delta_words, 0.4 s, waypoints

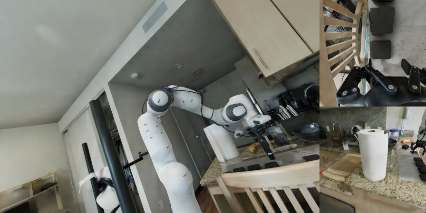R 490 293 703, 1 100 1, 58 -1 82, 74. Camera 346, 9 -22 97, 93 38 0

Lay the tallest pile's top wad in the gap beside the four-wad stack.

R right 60 up 10 near 20 cw 9 tipleft 1 close 1
